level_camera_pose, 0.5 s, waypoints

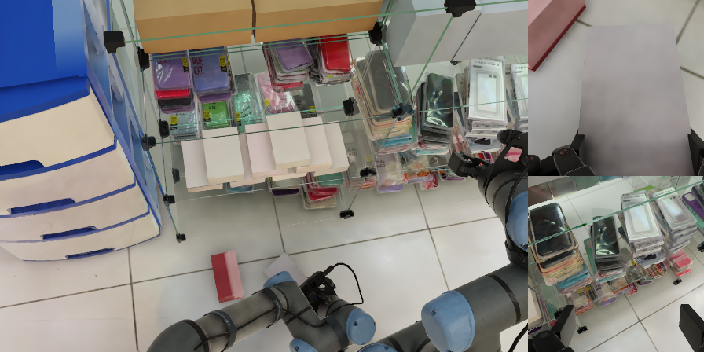R 442 864 395, 19 75 64, 96 0 -29, 88. L 149 1475 273, -39 81 43, 75 1 66, 75. Camera 1527, 3 92 39, 100 -4 0
R610716349519575564596500471088 L537869318461581543575501566075

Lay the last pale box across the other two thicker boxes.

L522823325474581553590500544065
